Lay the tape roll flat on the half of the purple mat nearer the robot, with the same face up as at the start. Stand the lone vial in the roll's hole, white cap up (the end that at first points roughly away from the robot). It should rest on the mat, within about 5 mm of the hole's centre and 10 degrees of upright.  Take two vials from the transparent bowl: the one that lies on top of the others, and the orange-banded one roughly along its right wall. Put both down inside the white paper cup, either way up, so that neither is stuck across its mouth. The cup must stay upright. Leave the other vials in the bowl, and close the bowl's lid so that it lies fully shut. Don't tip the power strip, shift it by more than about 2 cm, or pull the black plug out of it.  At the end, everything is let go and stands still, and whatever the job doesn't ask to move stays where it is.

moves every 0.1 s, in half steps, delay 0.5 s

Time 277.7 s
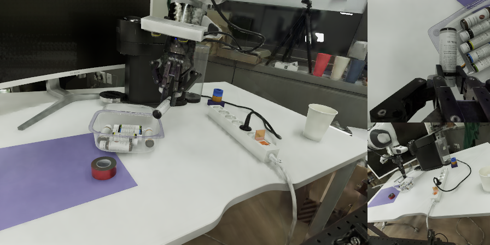C525 R495552390491599486408497539022e542415314

R453492442547524470490
R453502448547522473490
R456508451547522473490
R455522458547522473490
R455534466546520474490
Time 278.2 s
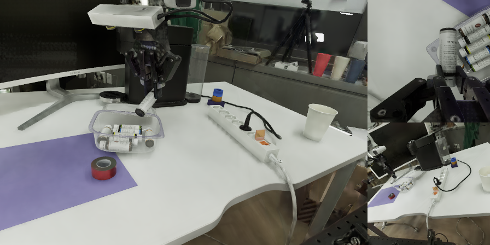C525 R486544377513599508413507550022e540409301

R463528487538516480490
R463528498533514482490
R468524508531512485490
R468522511529510486490
R469518510528508488490
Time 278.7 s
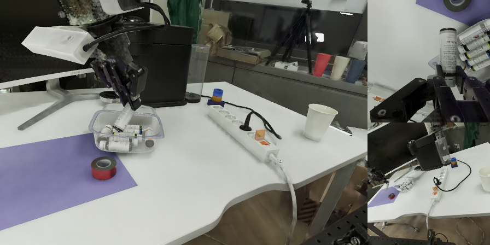C525 R478547363530590530421506561022e533410294

R474510514522506491490
R479508519518504492490
R482508525515502495490
R487508526515502495490
R487510523514502497490
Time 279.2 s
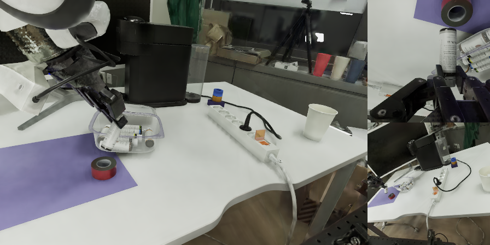C525 R473553357541582540426504567022e523415293

R485510522514502497490
R484510520513502495490
R484506520513500495490
R484500520511500497490
R487496520513500498490
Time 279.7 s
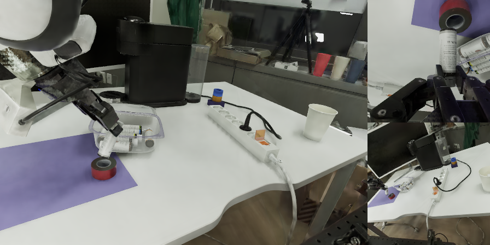C525 R472557356544579543427503568022e518419292

R487492520513500498490
R487490520513500498490
R487490520511500497490
R489492517510500498490
R492496512507500498490
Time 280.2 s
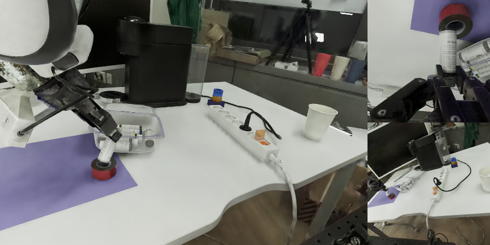C525 R471560356545578543428503569022e515421293

R497500506
hold
hold
hold
hold
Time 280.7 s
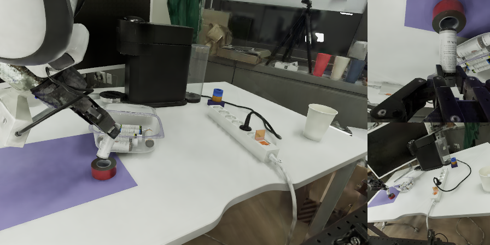C525 R470559358545576547428501569022e514421292

hold
R501506499496500502490
R501516499493500504490
R503520500493500504490
R501526499493500504490
R501528499493500504490
R499530499495498506490
R500528500496500504490
R501524501496500504490
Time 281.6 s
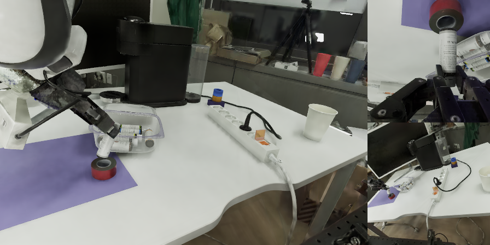C525 R469559358546575548428500569022e513422292

R502520504
R500516506500500503490
R499514504503500500490
R497512503506498497490
R496510502508498494490
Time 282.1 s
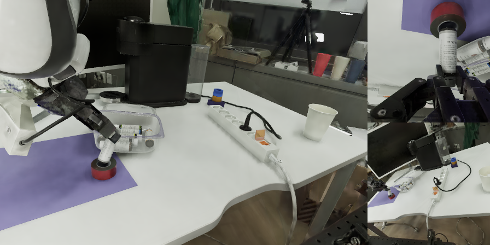C525 R470562359545576547428501569022e512424293

R496508499512500490490
R494506497515500487490
R493506496518500484490
R489508495521500481490
R489508495522500479490
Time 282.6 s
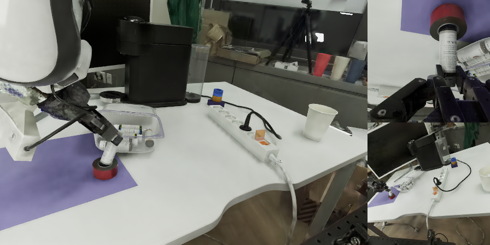C525 R471564359546575548428500569022e511425293

R484512493523500478490
R483514492525500477490
R484518493522500479490
R483520495521500481490e451568462
R486518498515500484490e459558465
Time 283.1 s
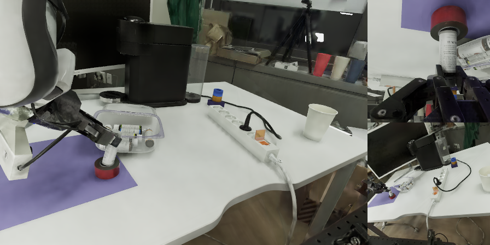C525 R471564358553565555428500569022e506429290

R489518498512500487490
R491520492510504490490
R496520493503504494490
R498520493500506497490
R501516493499506499490e491518489
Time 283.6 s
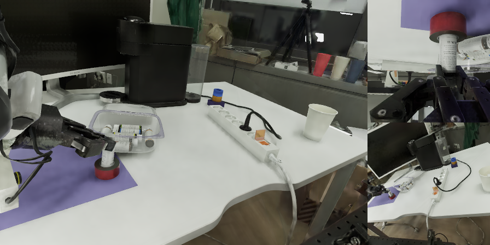C525 R468565356560548564427500568022e498439285

R504510493497506500490e493512490
R504508493496506499490
R504510490494504500490
R504510490494504500490
R504510493494504500490
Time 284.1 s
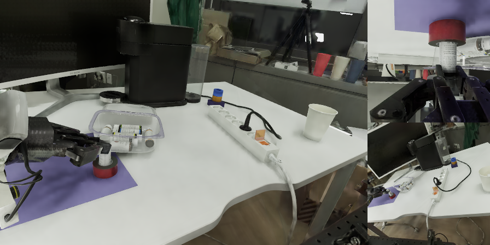C525 R466567356561541568426499567022e494445281

R503508497
R500504500
hold
hold
hold
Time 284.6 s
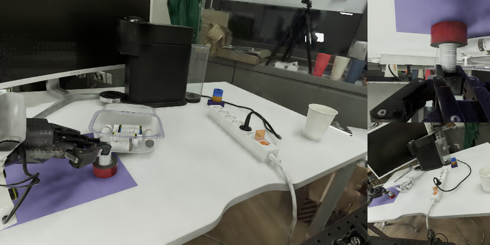C525 R467567356562541567427498569022e493446280

hold
hold
hold
hold
R500500500500500500519
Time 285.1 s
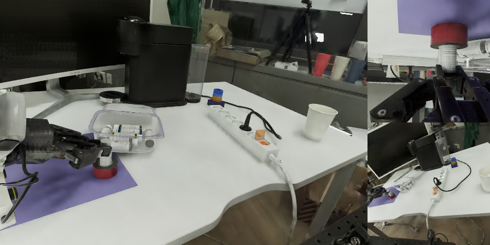C525 R467568355563542566428500569022e493446280

R501500499500500500519
R501500499500500500519
R501500499500500500511
hold
hold
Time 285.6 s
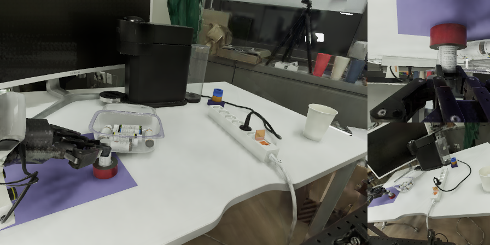C525 R467568355563542566428500569022e493446280

hold
hold
hold
hold
hold
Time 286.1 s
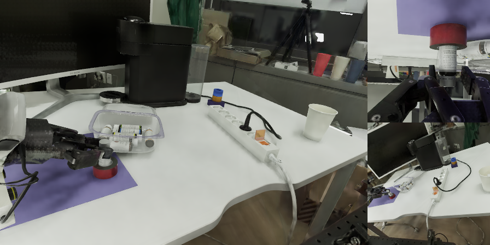C525 R467568355563542566428500569040e493446280

hold
R490482488
R479462475
R475440477493496499500
R477422481486494498500
R496428504473488497500
R519444526462482497500
R538466544456476497500
R547480555453472500500
R549486559453470500500
R546488556453468500500
R541486552456464500500
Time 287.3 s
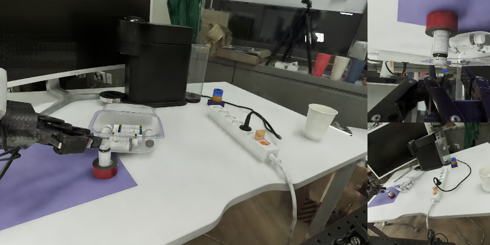C525 R462561354560546566424505565040e496441279

R538486550458462501500
R538486547459460503500
R538486547460460501500
R538488550462460503500
R537490551463458504500
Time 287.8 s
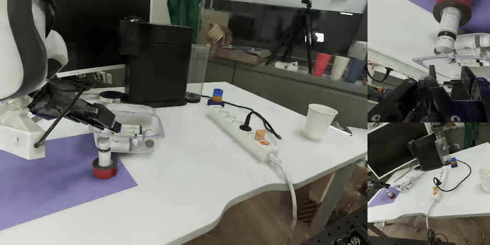C525 R468559364551564558416523548040e506429288

R527492533475468504500
R525496526477472504500
R518502519480474503500
R516504518482474502500
R516504515484480502500
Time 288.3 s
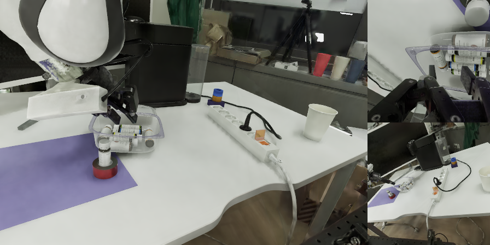C525 R474559375537579549407531521040e516422296

R513504512486484503500
R510504507489486503500
R509504505489488503500
R509506505489488503500
R510506507489488503500
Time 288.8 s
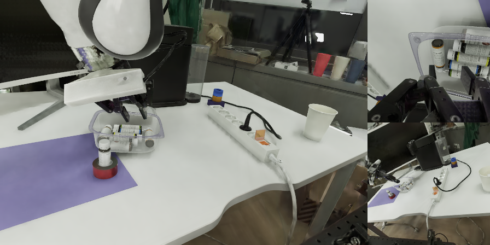C525 R478561382528586544405531500040e521419302

R509506508490490502500
R507504504493494502500
R503502500496496502500
R500502494
R500502494
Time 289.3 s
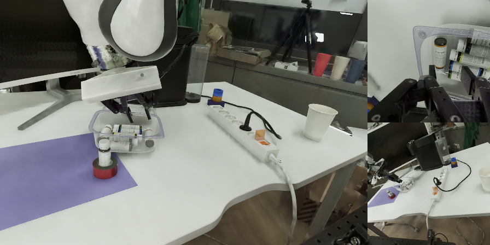C525 R480562385523589540405529490040e523419305

R500502494
hold
hold
hold
hold
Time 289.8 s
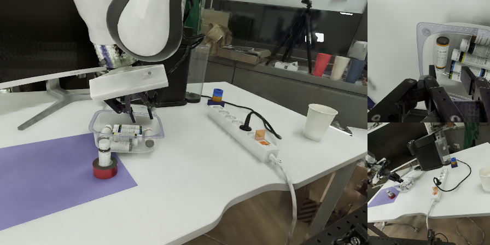C525 R481563386521590539405528486040e524419307

hold
hold
hold
hold
R508518500500500500488
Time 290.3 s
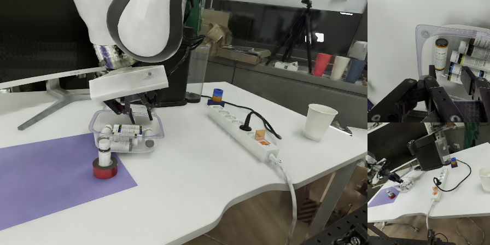C525 R481563385521590538405528485040e525419307

R516540501500500500488
R520558502500500500490
R523568508
R519560512
R513554515
R508544515
